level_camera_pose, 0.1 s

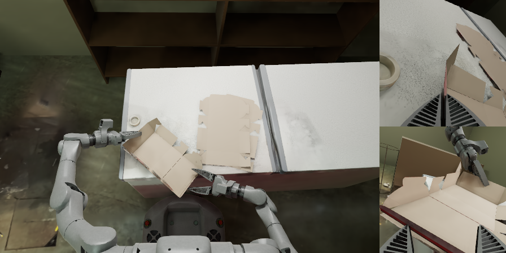R 38 1273 260, -92 25 29, 21 -32 93, 89. L -249 1251 501, 81 49 34, 59 -62 -52, 3. Camera 1304, 2 92 40, 100 -2 0
R510818315408525529521468593089 L438813375581549534559438448003

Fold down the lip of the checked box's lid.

R508818317408525530521468592090 L438813375581549534559438448000
